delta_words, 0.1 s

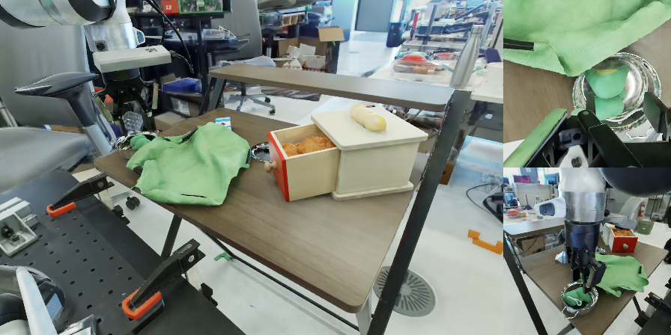R -283 249 616, 0 100 0, -76 -1 -65, 52. Camera 315, -2 52 86, 100 4 0

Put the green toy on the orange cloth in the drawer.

R down 36 away 4 tipaway 0 close 1
